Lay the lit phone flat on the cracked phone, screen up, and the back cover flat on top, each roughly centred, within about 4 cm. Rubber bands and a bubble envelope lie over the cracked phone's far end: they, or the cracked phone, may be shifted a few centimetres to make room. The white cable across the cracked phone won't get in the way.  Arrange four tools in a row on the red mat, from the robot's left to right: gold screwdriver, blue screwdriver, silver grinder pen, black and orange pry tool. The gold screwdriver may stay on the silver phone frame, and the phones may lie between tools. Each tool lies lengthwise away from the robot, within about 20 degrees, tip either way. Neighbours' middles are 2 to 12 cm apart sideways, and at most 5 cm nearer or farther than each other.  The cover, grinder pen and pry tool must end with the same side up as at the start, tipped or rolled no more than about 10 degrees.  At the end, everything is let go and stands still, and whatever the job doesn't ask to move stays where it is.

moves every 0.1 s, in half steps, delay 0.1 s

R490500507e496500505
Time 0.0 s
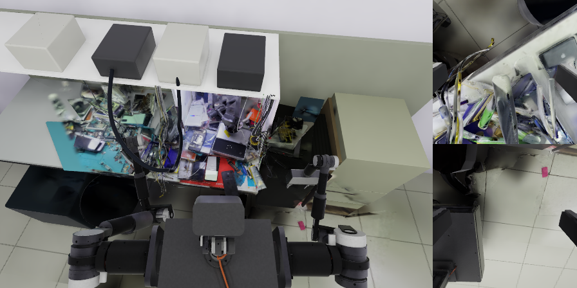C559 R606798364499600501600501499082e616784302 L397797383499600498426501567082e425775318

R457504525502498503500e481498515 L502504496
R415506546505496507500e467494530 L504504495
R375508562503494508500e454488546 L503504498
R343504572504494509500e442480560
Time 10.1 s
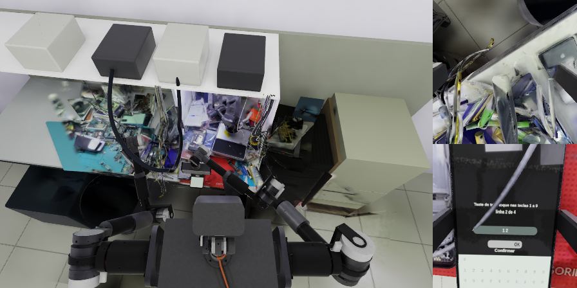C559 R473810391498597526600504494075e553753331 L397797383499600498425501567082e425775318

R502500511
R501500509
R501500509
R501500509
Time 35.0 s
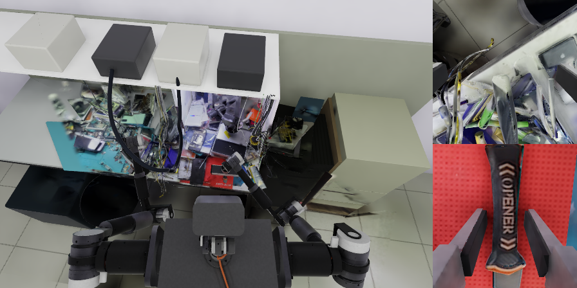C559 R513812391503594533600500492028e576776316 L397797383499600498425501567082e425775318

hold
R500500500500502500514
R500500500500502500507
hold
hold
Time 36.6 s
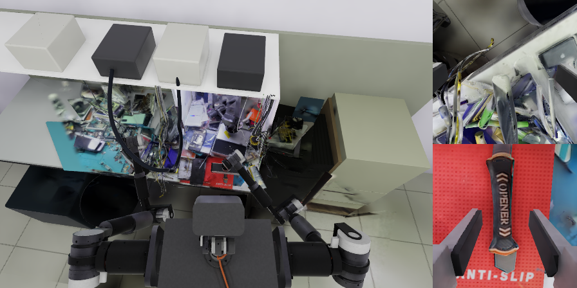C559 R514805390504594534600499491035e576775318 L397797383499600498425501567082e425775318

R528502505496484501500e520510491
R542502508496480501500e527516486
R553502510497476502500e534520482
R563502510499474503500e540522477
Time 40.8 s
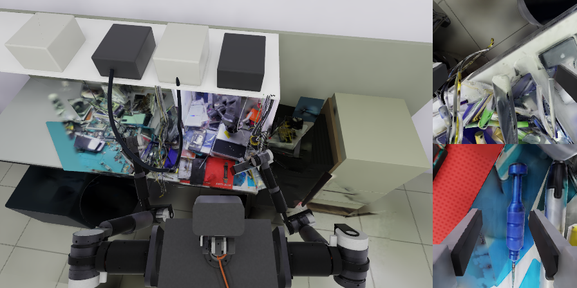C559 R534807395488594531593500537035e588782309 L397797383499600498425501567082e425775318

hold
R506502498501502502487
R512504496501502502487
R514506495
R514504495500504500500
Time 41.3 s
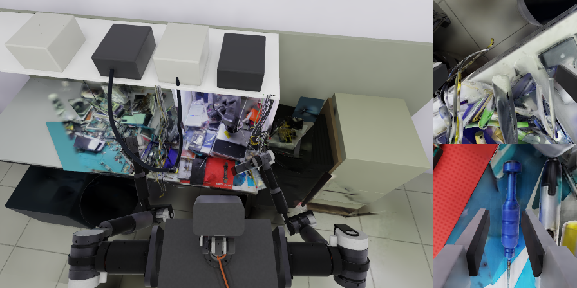C559 R536807394487594532593500536023e589783308 L397797383499600498425501567082e425775318

R511504498
R503506501
R501508502
R498508501
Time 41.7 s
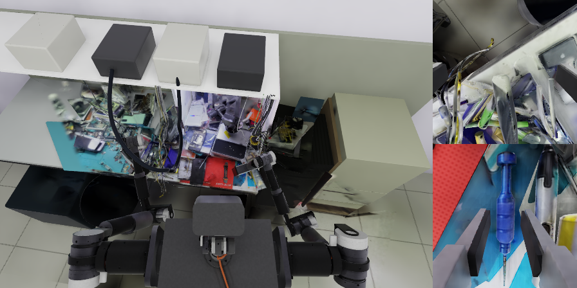C559 R537808394487594532594500535023e590783307 L397797383499600498425501567082e425775318

R498508501
R498508501
R501508502
R501506502
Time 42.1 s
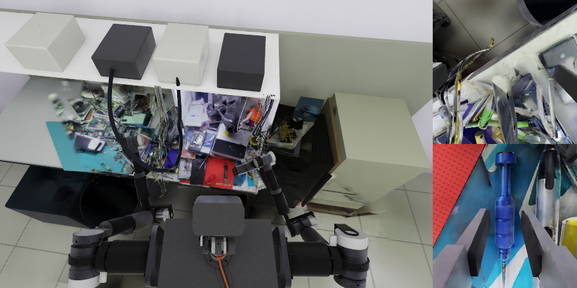C559 R537809394487594532594501535023e590783307 L397797383499600498425501567082e425775318

R498506501
R498504501
R500504500
R501504502
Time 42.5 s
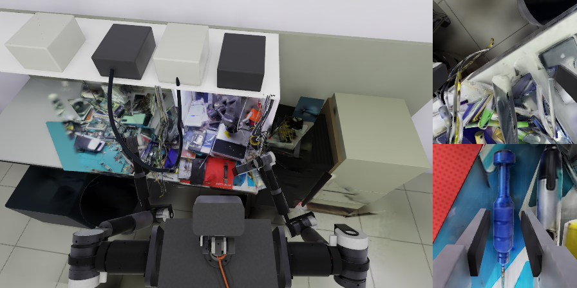C559 R537810395487594532594501535023e590784306 L397797383499600498425501567082e425775318

R499506503
R498506501
R500504500
R500504500
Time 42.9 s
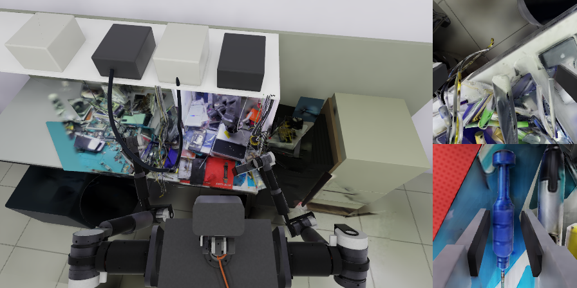C559 R537811395487594532594501535023e590784306 L397797383499600498425501567082e425775318

R498506501
R501506502
R500504500
hold
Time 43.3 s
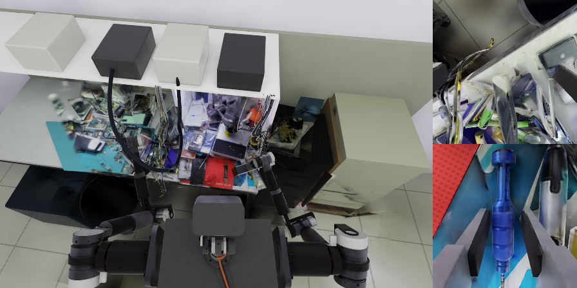C559 R537812395487594532594501535023e590784306 L397797383499600498425501567082e425775318

hold
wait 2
R500500500500500500487
R500500500498500501487
R500500500498500501493
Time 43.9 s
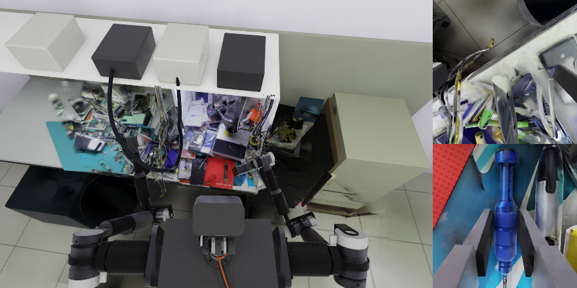C559 R537812396488594532594501534016e590784306 L397797383499600498425501567082e425775318

R500500500500500500493
R500500500500500500493
R496488491
R491476484
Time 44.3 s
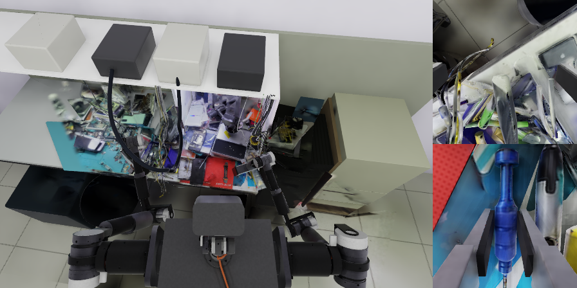C559 R537812395488594532594501534016e589783307 L397797383499600498425501567082e425775318

R486464490
R481456494
R487470499
R496490501
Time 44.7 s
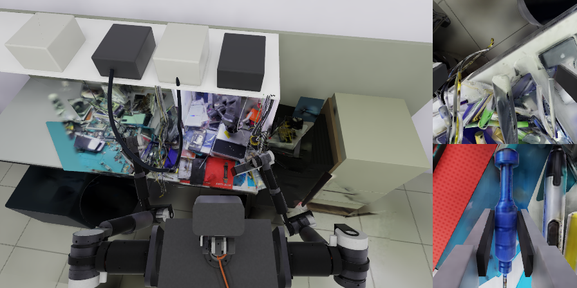C559 R534805393487594532594501535016e588783308 L397797383499600498425501567082e425775318

hold
hold
R492500503e496498505
R469502504498504501490e487492513
R441504506497510502490e474484525
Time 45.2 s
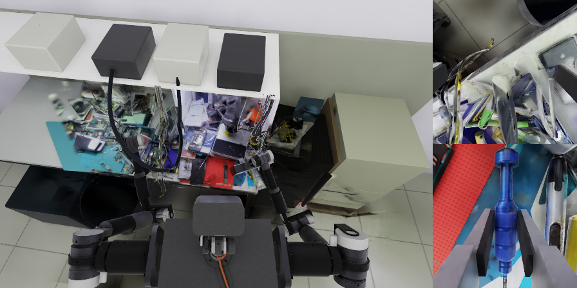C559 R532806393488594531594501533016e585781310 L397797383499600498425501567082e425775318

R416504509495514503490e463476535
R404506508495516503490e456468542
R396504508498518501490e451462546
R398504507499522498490e447456546
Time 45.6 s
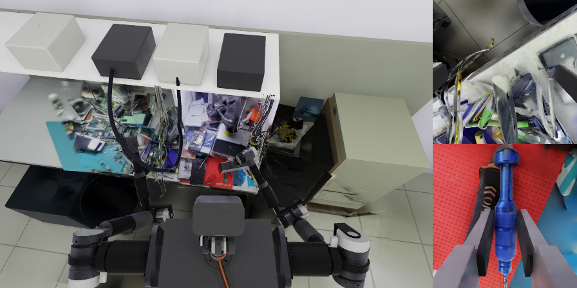C559 R513808395490595529598504519016e577775317 L397797383499600498425501567082e425775318

R405504507501522497490e446452545
R421502508502522496490e451454538
R436504510504522495490e455456533
R451502510507520495490e462462526
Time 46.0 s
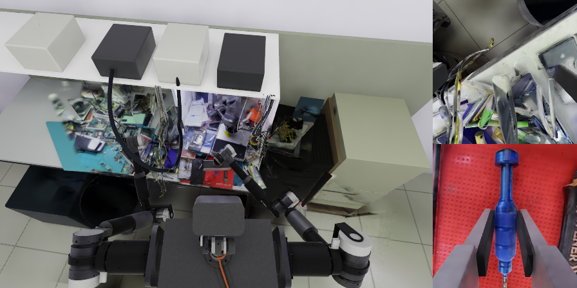C559 R496809397498595531600502501016e568767325 L397797383499600498425501567082e425775318

R465500509507514495490e472470519
R480498506503508498490e484480511
R492498503e493492505
hold
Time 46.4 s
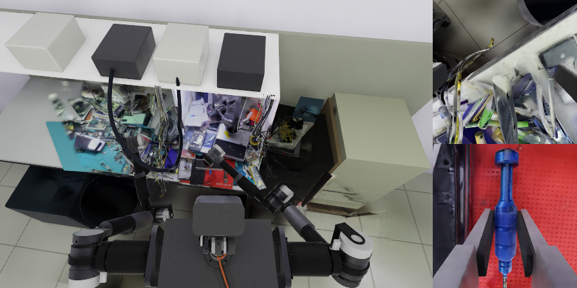C559 R491809398502594534600500494016e563762328 L397797383499600498425501567082e425775318

hold
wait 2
R498502501
R497504502
R498506501
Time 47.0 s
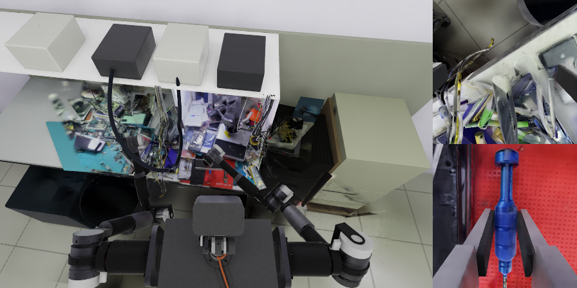C559 R491810398502594534600500494016e563762329 L397797383499600498425501567082e425775318

R498506501
R498504501
R497504502e505492511
R497504502e506492513
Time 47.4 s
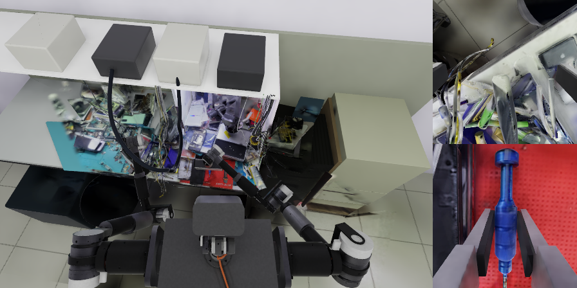C559 R490811398502594534600500494016e563762329 L397797383499600498425501567082e425775318

R499502503
R498504501
R498504501
R500506500
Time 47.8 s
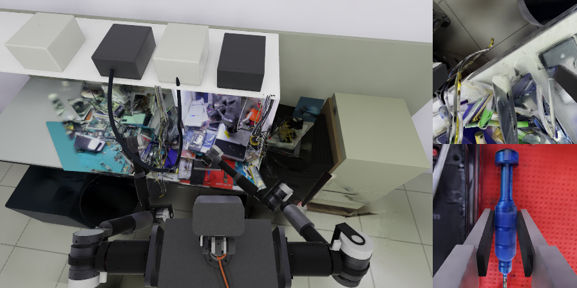C559 R489811398502594534600500494016e563761330 L397797383499600498425501567082e425775318

R500506500
R500504500
R500506500
R500504500
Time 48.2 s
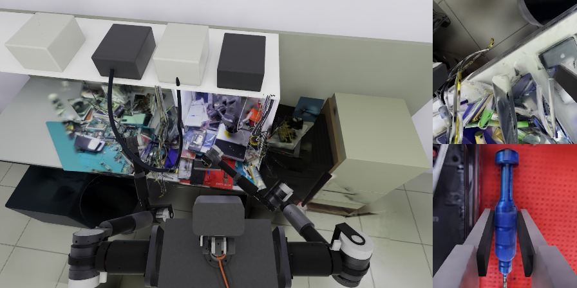C559 R489811398502594534600500494016e563761330 L397797383499600498425501567082e425775318

Re504494509
Re504494509
hold
hold
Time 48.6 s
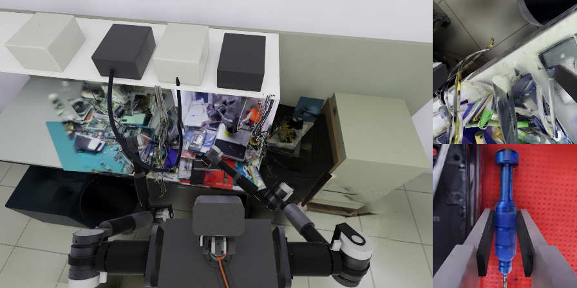C559 R489812398502594534600500494016e564760330 L397797383499600498425501567082e425775318

hold
R500502500500500500514
R498500501500500500507
hold
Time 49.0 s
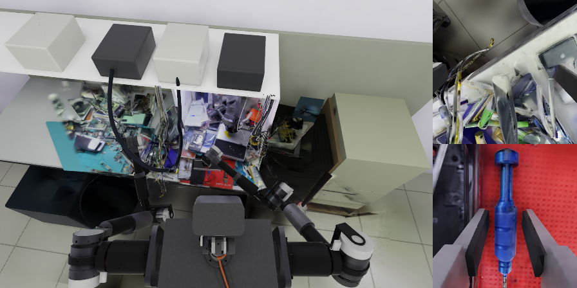C559 R489812398502594534600500494025e564760330 L397797383499600498425501567082e425775318

hold
hold
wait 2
R502470496
R504440492
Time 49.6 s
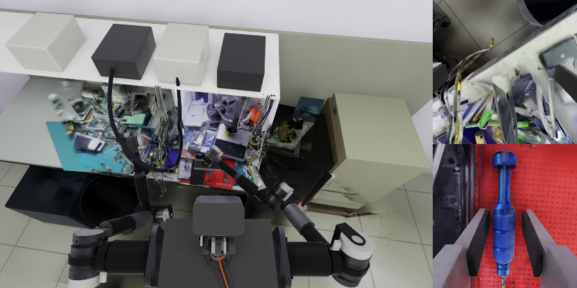C559 R490810398503594534600499494023e564760331 L397797383499600498425501567082e425775318

R501458497
R500490500
hold
hold
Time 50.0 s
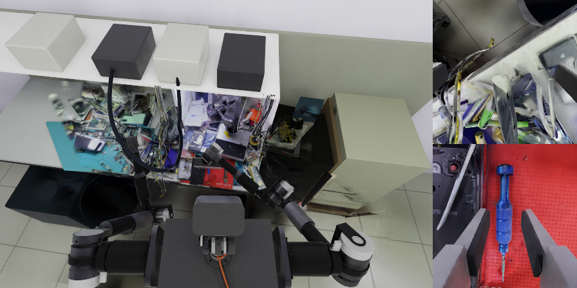C559 R489804398502594534600500494023e564759332 L397797383499600498425501567082e425775318

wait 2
R503500501e502502499
R510498500498494501500e507508495
R524498500496488501500e518518490
R538500503494486502500e524526486
R552500505492482503500e530532480
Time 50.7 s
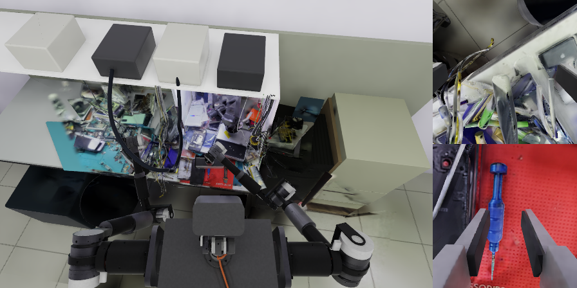C559 R493804398498595532600501503023e567762330 L397797383499600498425501567082e425775318

R567500510492480503500e536536475
R581502512495480503500e541540472
R594502513497480502500e546540468
R607504514498480501500e547540465
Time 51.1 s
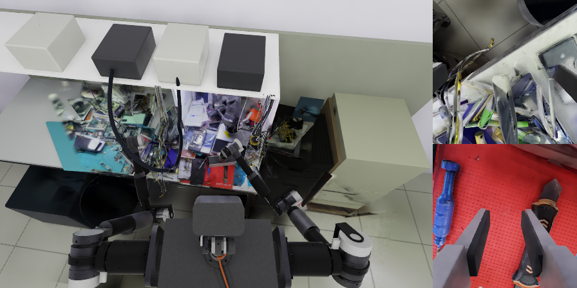C559 R510804400491596528598503519023e575770325 L397797383499600498425501567082e425775318

R613506512500482500500e546536464
R612508508500486500500e544532465
R605508505501488497500e539528468
R592506503502492496500e532522473
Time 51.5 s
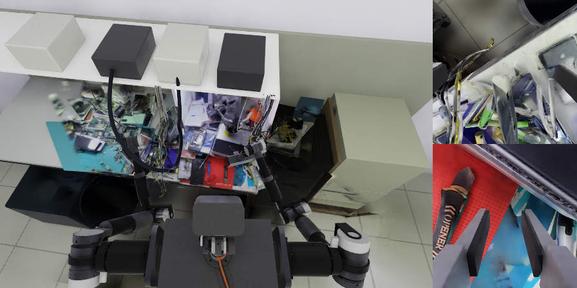C559 R532804402489596527595502532023e583776318 L397797383499600498425501567082e425775318

R570506500501494497500e524516479
R543504499e514508488
R517502500e505504494
hold
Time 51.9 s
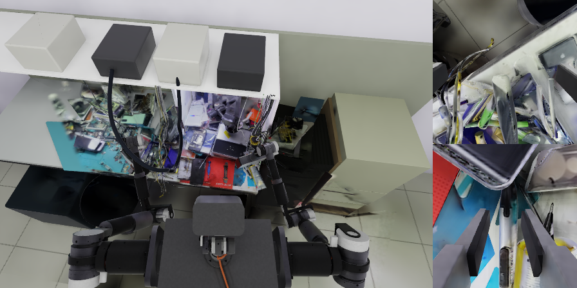C559 R542805402489596527594501535023e587778315 L397797383499600498425501567082e425775318

hold
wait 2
R501506502502500499500
R501510504
R501512504
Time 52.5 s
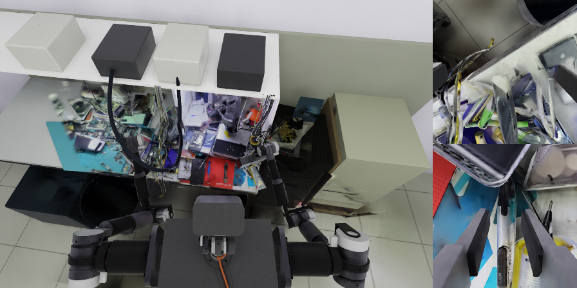C559 R543806403490596527594501534023e587779315 L397797383499600498425501567082e425775318

R499510503
R499510503
R499510503
R498508501
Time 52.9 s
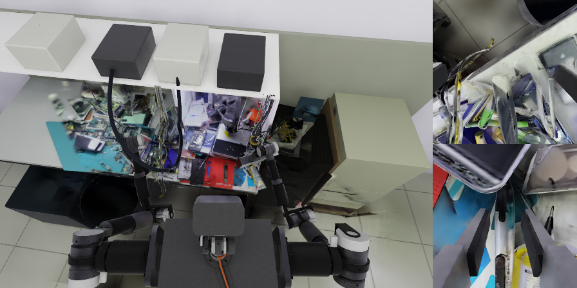C559 R542808403489596527594501534023e587779314 L397797383499600498425501567082e425775318

R500508500
R501508502
R501506502
R498504501
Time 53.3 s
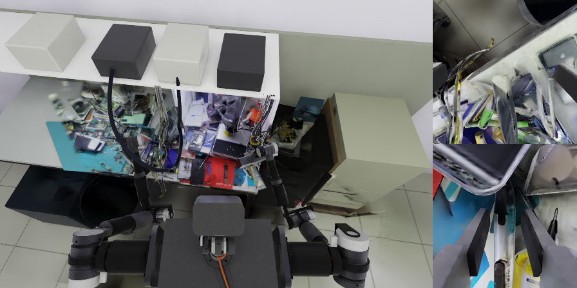C559 R542809404490596527594501534023e587779314 L397797383499600498425501567082e425775318

R498504501
R500506500
R501506502
R501506502
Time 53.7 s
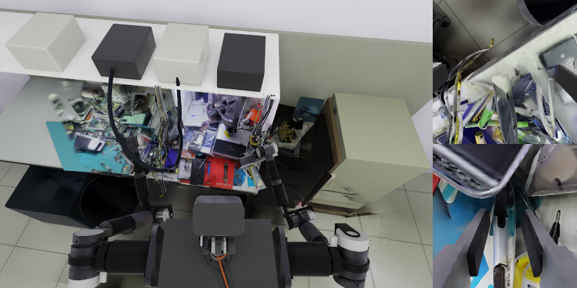C559 R542810404490596527594501534023e587779314 L397797383499600498425501567082e425775318

R500504500
R498504501
R498504501
R500506500
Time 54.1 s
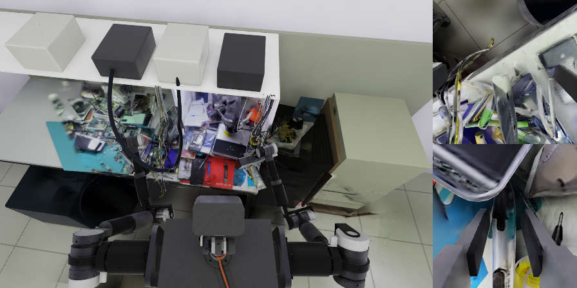C559 R542811404490596527594501534023e587779314 L397797383499600498425501567082e425775318

R501506502
R501504502
hold
hold
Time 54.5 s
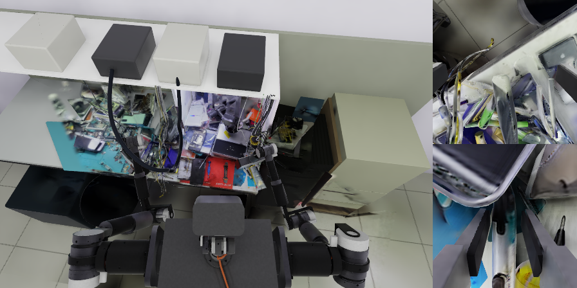C559 R542812405489596527594501534023e587780313 L397797383499600498425501567082e425775318

hold
hold
R500500500502502499486
R500500500502502499486
R499502498500500500491
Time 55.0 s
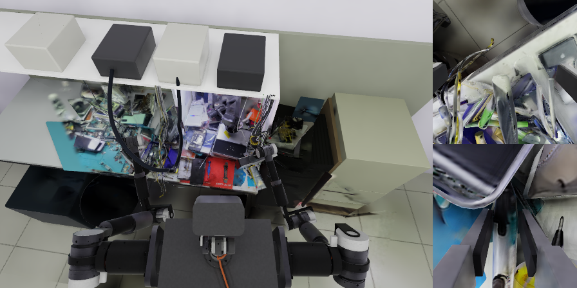C559 R542812405490595528594500534019e587780313 L397797383499600498425501567082e425775318

R500500500500500500491
R500500500500500500491
R491498494
R484494491
